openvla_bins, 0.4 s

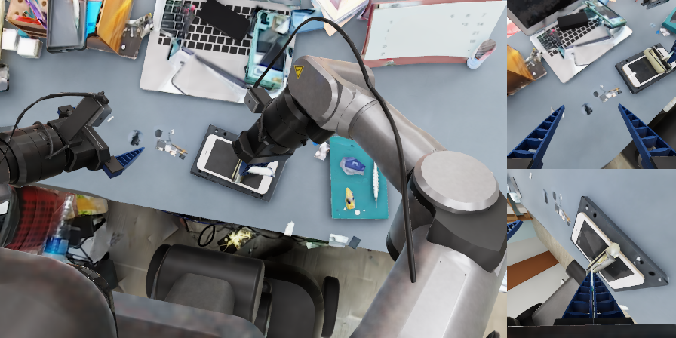R -18 5 820, -48 46 74, 81 -8 58, 2. L -258 -73 819, 53 -30 79, 66 73 -17, 100. Camera 863, -13 -12 -98

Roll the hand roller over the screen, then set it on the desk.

124 126 129 128 127 128 0 128 128 128 128 128 128 255
